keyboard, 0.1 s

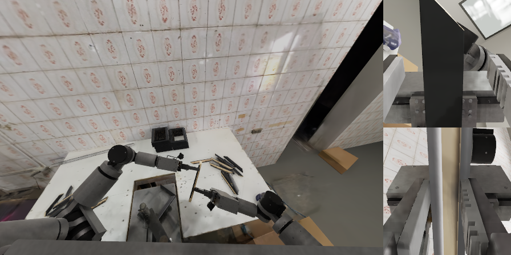R 7 541 248, -93 -29 22, 11 -80 -59, 15. L 6 489 312, 97 20 -10, 11 -80 -59, 42. Base. Camera 793, -2 64 77, 100 2 0

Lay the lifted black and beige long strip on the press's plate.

R> x15 L> a1 w1
